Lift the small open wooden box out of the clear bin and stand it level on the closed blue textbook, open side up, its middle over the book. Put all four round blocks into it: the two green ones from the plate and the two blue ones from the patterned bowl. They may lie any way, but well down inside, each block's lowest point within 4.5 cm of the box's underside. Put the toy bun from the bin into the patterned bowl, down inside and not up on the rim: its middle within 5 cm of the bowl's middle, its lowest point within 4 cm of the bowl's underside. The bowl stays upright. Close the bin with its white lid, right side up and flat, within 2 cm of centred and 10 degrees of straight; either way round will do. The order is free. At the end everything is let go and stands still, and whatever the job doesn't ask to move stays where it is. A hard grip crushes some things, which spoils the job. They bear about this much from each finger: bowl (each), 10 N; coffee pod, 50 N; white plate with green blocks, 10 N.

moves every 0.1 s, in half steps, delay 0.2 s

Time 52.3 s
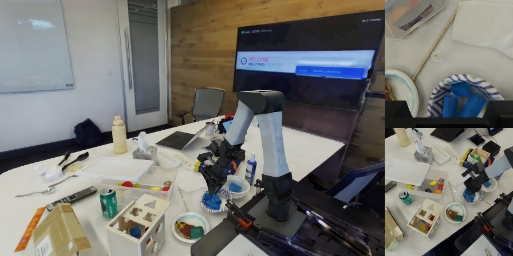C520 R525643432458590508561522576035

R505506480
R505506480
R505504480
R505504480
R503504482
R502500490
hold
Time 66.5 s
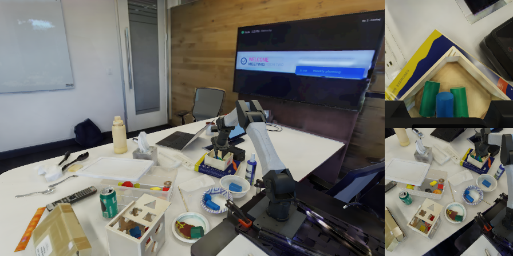C520 R542636510488589543598504520038

R450412384517462517500
R437442361513454519500
R429448363513452521500
R428440373517452523500
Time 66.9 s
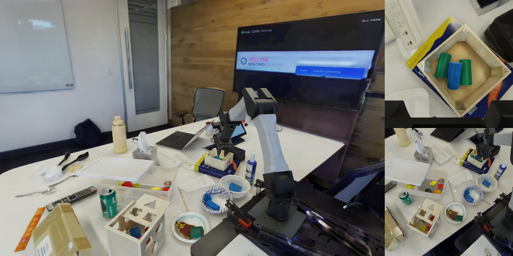C520 R542627490481590539595507530038

R428434381521452527500
R430436383521452527500
R430444377519454529500
R432460385517456527500
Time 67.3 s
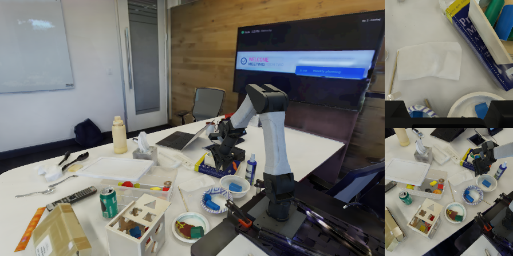C520 R536631459469592525586516549038

R435474391513460527500
R445510429509470522500
R454540458505478516500
R460540500507488514500
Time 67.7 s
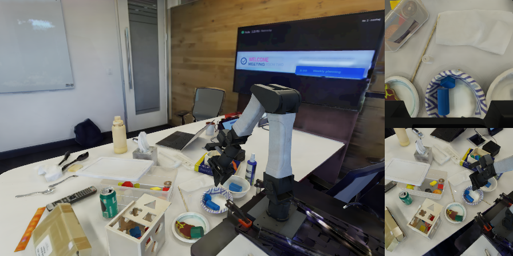C520 R531633433459591512572524565038

R465534522511494514500
R464508540517496515500
R460492548519496517500
R460480548519496517500
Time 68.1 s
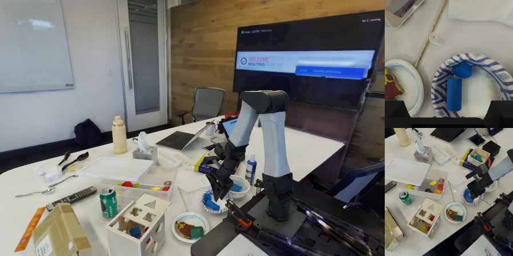C520 R530644424460592502569529567038

R462476548519498515500
R464472544519498515500
R466470540517498515500
R468470538517498513500
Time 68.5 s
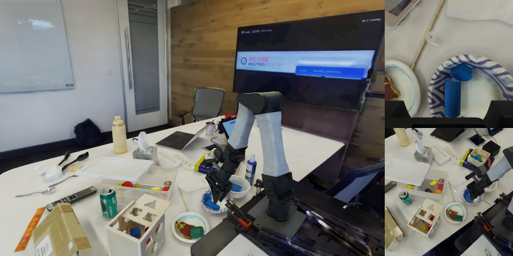C520 R529647425459591502568529567038

R470470535515498513500
R470470535515498513500
R470470535515498513500
R470470535515498513500
R470470535515498513500
R472470535515498511500
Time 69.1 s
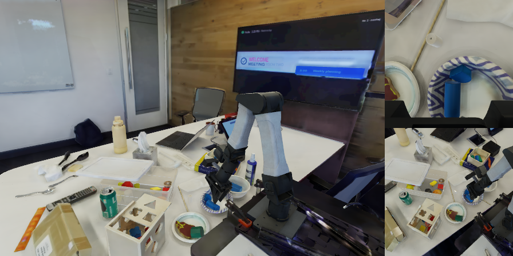C520 R529647425459591503568529568038

R473472531514498509500
R477474529512500507500
R485482521508500506500
R494492508
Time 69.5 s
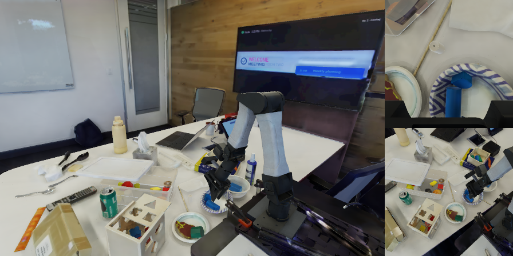C520 R527645428455589506566528570038

hold
R506502496
R506502496
R506502496
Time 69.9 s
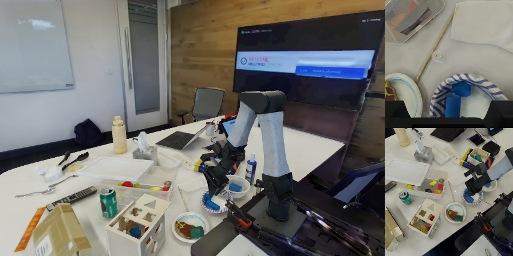C520 R525644430453588509565527571038

R504502496
R504502494
R504502494
R504502496
R504502496
R504502494
R500514494494504502500
R498526492488508507500
R494538492486510511500
R494550494487512513500
R492548498490510510500
R492544502496506508500
R492540504500504508500
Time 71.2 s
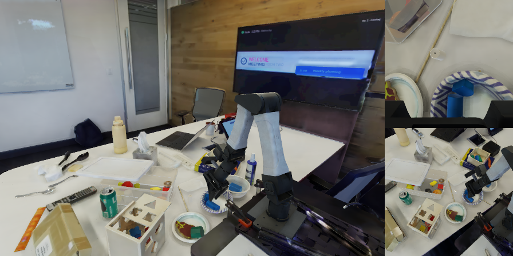C520 R525648429451587505567534566038

R494540506502504506500
R498536506
R500534502
R502528500
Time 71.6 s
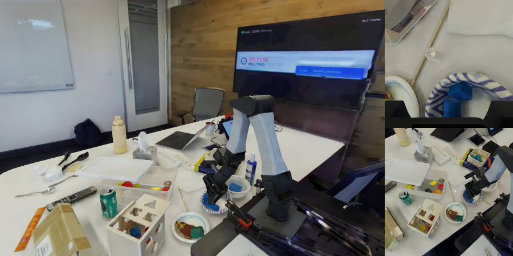C520 R524653429449586505566536566038

R502524500
R502520498
R504518496
R504516496498502500493
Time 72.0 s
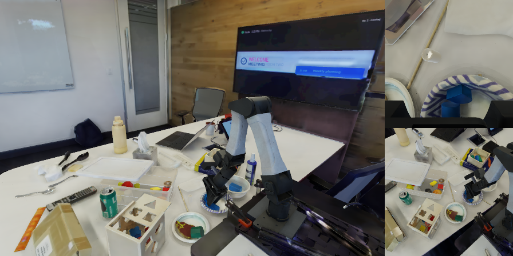C520 R523655430448585506566536566038

R504516494498502500493
R506516494496502500487
R506514494496502500487
R506508496498502500487
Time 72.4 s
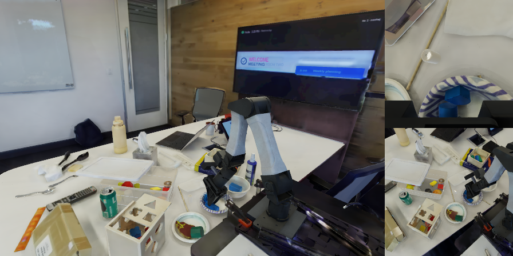C520 R523656430447585506566536566028

R506508496500502498487
R506508496500502496487
R506508496500500496493
R506508496500500496493
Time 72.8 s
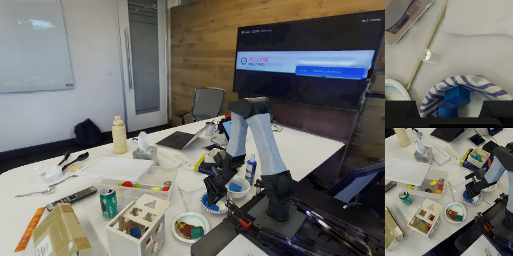C520 R523656430446584506566538565025

R506508496500500496493
R506508496
R506508496
R506508496
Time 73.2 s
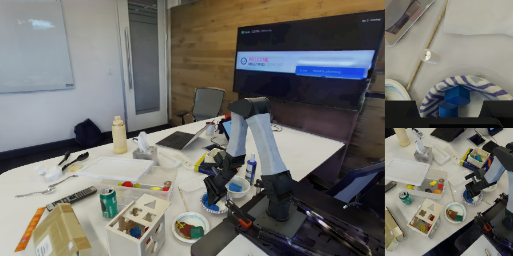C520 R523656430446584506566538565025

R506508496
R506508496
R506508496
R506508496
R506508496
R506508496
R506508496
R506508496
R506508496
R500486504504500498490
R495464512506500502490
R495444512506500502490
R495424512506500504490
R496420506
R502430494
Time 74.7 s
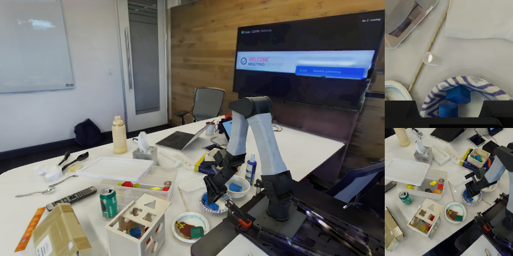C520 R522653431445583508566537565025

R507450484
R509462480494500496490
R507470484494500498490
R505472488
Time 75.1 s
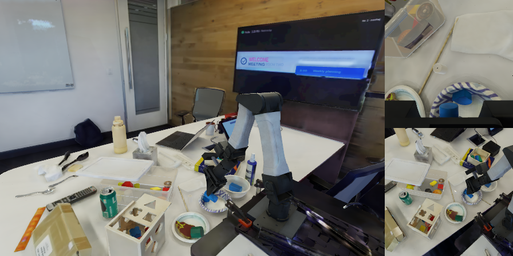C520 R521644433444582511565536567025

R507486482494500496490
R511496477490500496490
R509496482492500496490
R507496484492500496490
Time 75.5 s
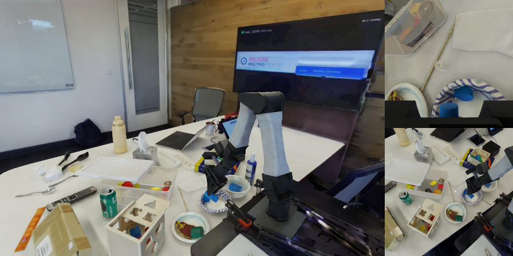C520 R522643432444582509565537566025

R507496484494500496490
R507496486494500496490
R507494486494500498490
R507496486494500496490
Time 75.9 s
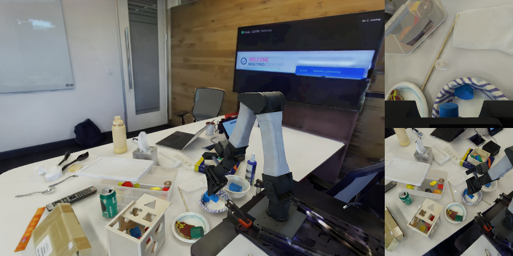C520 R522643432445583509566537566025

R505494488
R504494492
R500492498
R498492504
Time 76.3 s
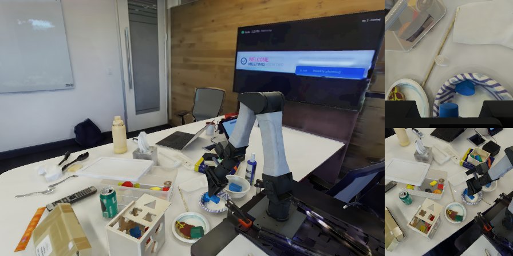C520 R523644430446584506566538564025

R496492506
R498496504
hold
hold
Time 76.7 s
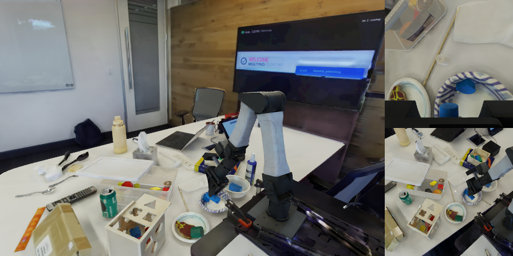C520 R523643430446584506566538564025

hold
R498472508506500504490
R495444514512500505490
R494404544520502507490
R493382572526506505490
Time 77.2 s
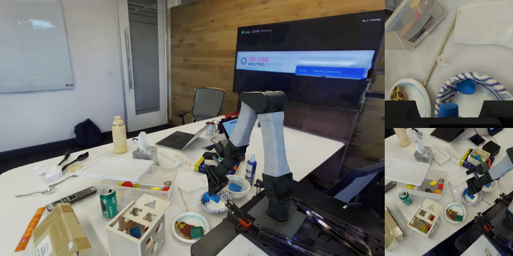C520 R523641430445583507566538565025

R517418603518516491490
R538456632513524479490
R559490649509532470490
R571512653504534464490
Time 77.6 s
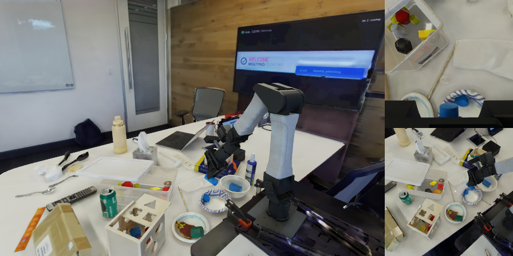C520 R521624442443579521568531567025

R573516653502534462490
R572508661506534462490
R572504665510536461490
R574504663510536461490
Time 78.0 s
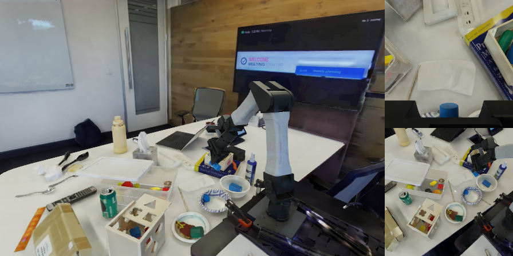C520 R529622468459584535582518554025

R576510659508538464490
R578512657506540464490
R575516643504538466490
R572516629502538468490
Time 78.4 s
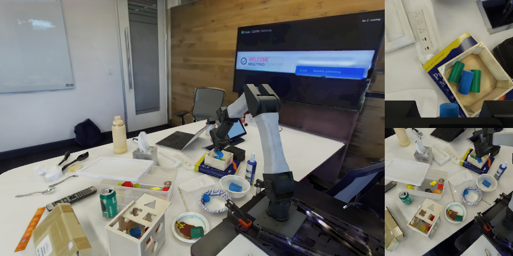C520 R537618496479585549592500539025

R560534591497530472490
R549550560493524476490
R538596508481516481490
R531632475473510485490
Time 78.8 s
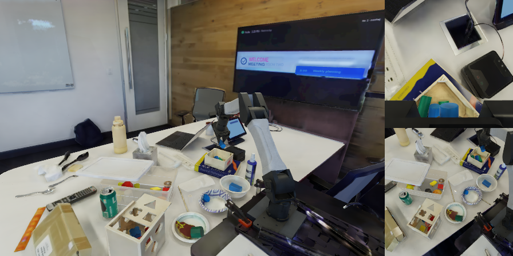C520 R545616520498582557596486523025

R524630467475506489490
R519614475482504491490
R517588485488502495490
R514570495494502496490
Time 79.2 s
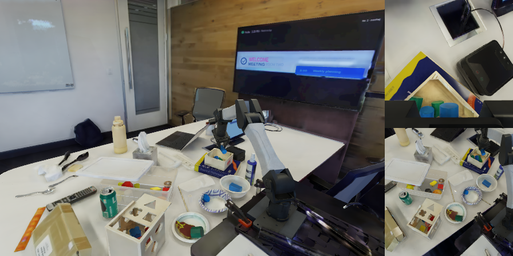C520 R547628519505586550596482520025

R512558499496502496490
R510556502
R510554504498502496514
R510550504498502496513
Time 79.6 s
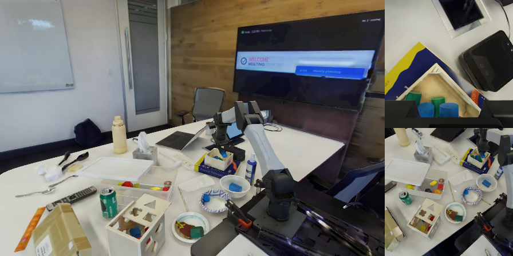C520 R548632517506588548596482521025

R510546504498502496510
R510544504
R510544504
R508540504
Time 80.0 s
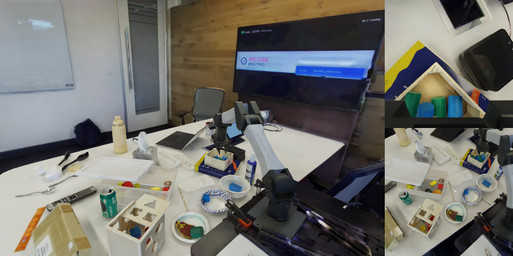C520 R548634517507588547596482521036

R506522504
R504502508
R501488512
R501488512
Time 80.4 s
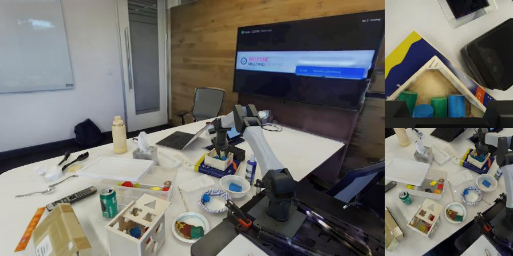C520 R549640516508589544596481521036

R500490510
R500490508
R498492504
R498492502
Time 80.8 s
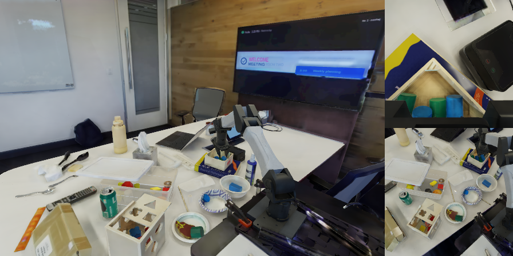C520 R550640517508589546596480520036

R496494502
R496494500
R498494500
R498498496
R498498496
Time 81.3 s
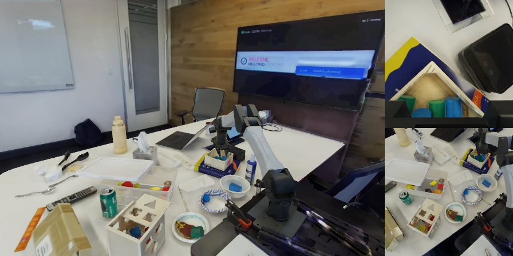C520 R550639518508588547596480520036

R498498496
R498498496
R498498496
R498498496
R498498496
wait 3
R498444506508500504500
R497388516516500505500
R490354506518496505500
R482338495518494505500
R454372458510480506500
R430424421498468504500
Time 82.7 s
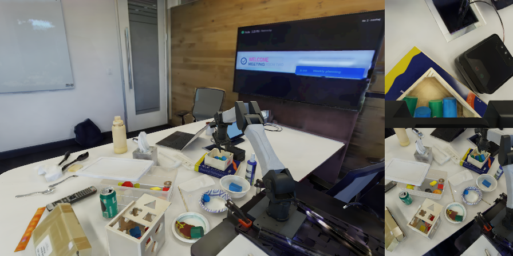C520 R549627520507585552596481519036

R392480383486452503496
R366504370482440503500
R354504369484434505494
R356490375488434509500
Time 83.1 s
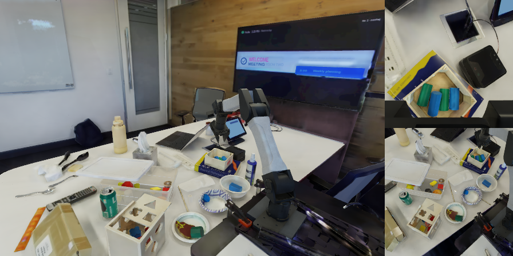C520 R541613508500585553593481530032

R362476380492436510500
R366474382493436512500
R368476378490436510494
R370484370486436509494
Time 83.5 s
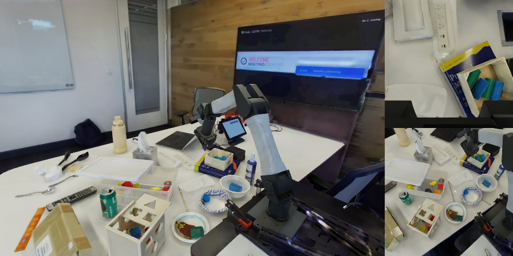C520 R518613487484589542579486560029

R364474370488436511500
R362462372488436511500
R369490364482436505495
R375516362476438501495
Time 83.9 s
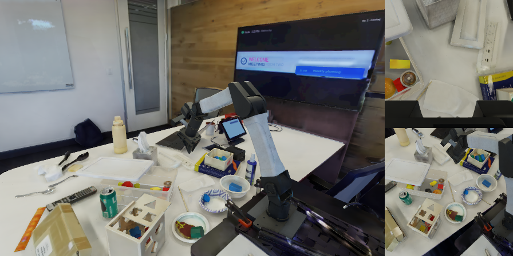C520 R496610470468590531556491582022

R384526369476440499494
R396540373476444495500
R429564397478456491500
R454578422480468491500
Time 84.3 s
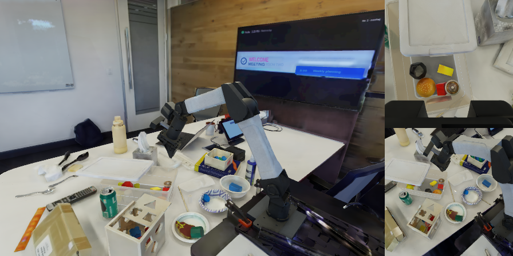C520 R474608450459590514528498596016

R490592448479480487500
R516600463481488483500
R519582477485492487500
R515564481488494491500
